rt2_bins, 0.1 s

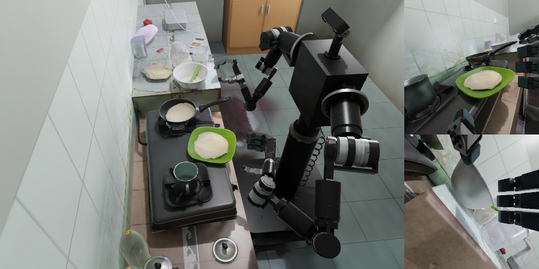R 335 -509 291, 94 3 -35, -12 96 -25, 66, tips -112 -56 137, -125 -131 138, -100 -150 138, -75 -169 130. L 305 179 270, 92 -30 -27, -21 -93 30, 114, tips -110 43 144, -162 175 129, -134 194 130, -107 213 121. Camera 599 1029 1310, -7 -70 -71, -99 10 0

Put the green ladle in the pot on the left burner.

0 134 116 138 132 130 135 110 128 128 128 128 128 128 128 128 128 128 128 128 128 128 128 128 128 128 0 128 128 128 128 128 128 128 128 128 128 128 128
